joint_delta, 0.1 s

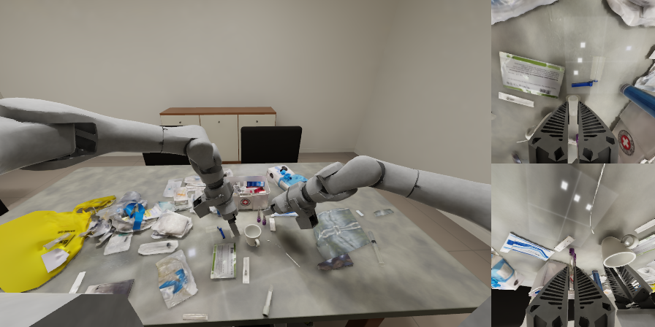R joints -34 -61 -62 -121 -93 49 22, 308 -59 74, 51 43 -74, -65 76 0, 10. L joints -7 38 107 -98 112 -56 21, 258 62 21, 8 -25 -97, 95 31 0, 22. Base. Camera -242 25 574, 89 0 -46, 0 -100 0

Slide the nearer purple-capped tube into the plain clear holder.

R500500500500500500500490 L500500500500500500500491 B500500500
